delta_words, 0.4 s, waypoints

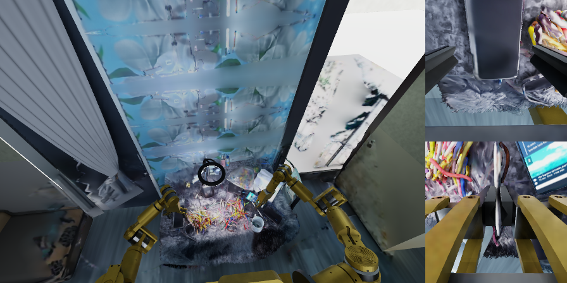R 272 1251 566, -19 98 -4, 87 19 45, 5. L -286 1258 509, -1 100 0, 100 1 6, 88. Camera 1318, -2 71 70, 100 3 0

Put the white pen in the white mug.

R right 3 up 43 tipnear 5 ccw 1 tipleft 27 close 5 L right 0 close 1
